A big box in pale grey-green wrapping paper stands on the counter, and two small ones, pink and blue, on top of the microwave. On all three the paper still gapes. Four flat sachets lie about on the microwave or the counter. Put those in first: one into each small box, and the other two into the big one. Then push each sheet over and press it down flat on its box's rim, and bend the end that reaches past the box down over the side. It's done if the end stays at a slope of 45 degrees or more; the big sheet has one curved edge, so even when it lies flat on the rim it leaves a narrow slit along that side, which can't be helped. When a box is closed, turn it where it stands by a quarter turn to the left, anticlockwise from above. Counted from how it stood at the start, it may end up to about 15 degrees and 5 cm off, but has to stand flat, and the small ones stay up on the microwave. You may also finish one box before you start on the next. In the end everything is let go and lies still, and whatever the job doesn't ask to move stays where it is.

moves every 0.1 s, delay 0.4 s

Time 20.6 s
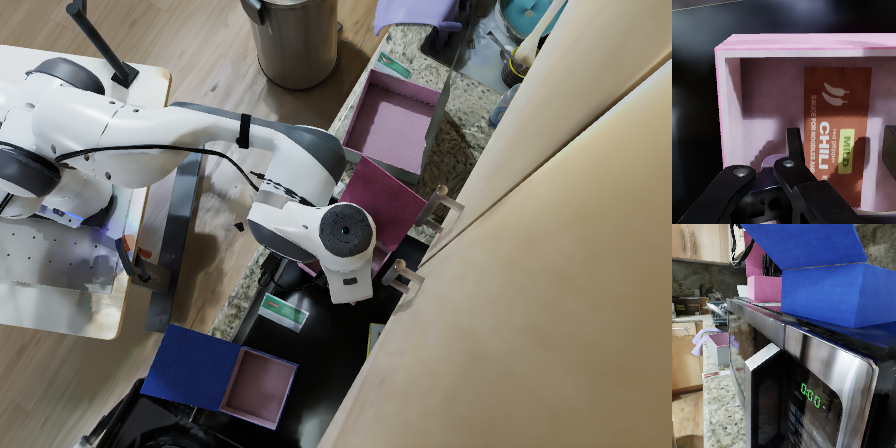C580 R502802286500600502560499580047e392744331

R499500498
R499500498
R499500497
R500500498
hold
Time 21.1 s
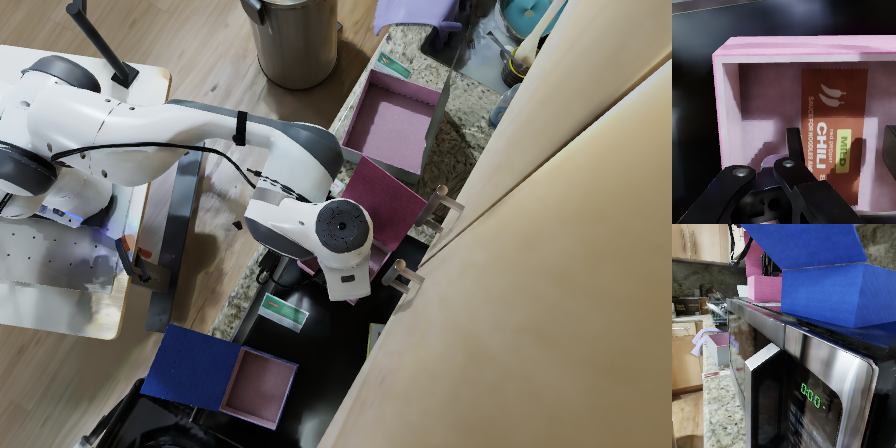C580 R502802287501600501561499579047e391743331

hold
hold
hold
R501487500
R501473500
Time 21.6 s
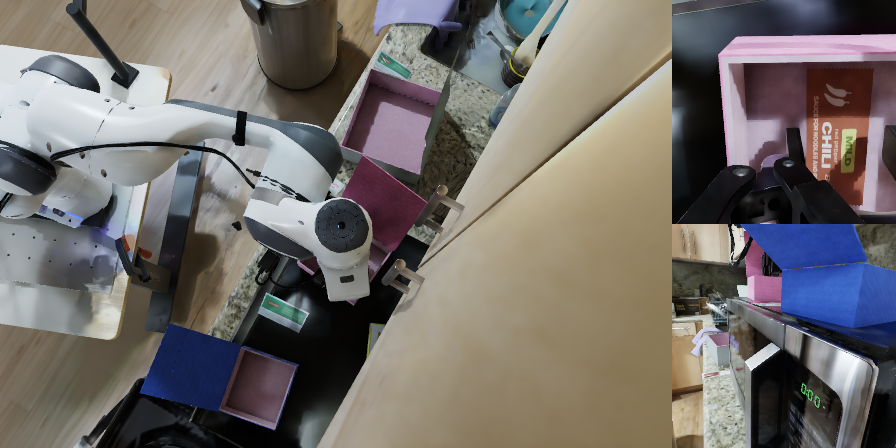C580 R501802286501600500561500579047e390743331

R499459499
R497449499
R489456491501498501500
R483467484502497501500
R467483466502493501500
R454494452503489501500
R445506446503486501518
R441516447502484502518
